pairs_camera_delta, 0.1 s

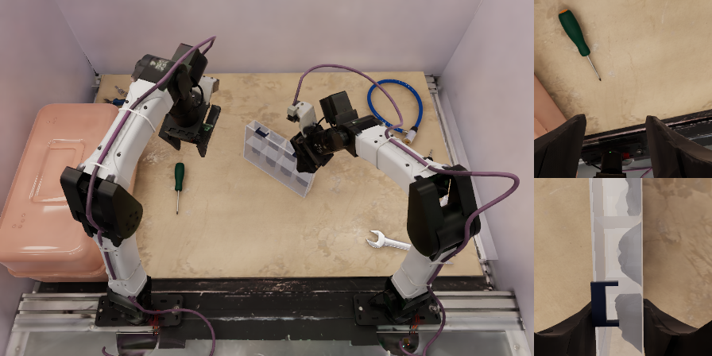R 96 -42 993, -56 13 82, 60 -62 51, 35. L -177 -74 888, 5 30 95, 96 25 -12, 56. Camera 965, 0 -48 -87

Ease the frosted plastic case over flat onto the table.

R: position x=+20 y=+12 z=+0 rotation rx=-14.9 ry=-7.1 rz=+3.3 grip=-35 | L: position x=+0 y=+0 z=+0 grip=-1
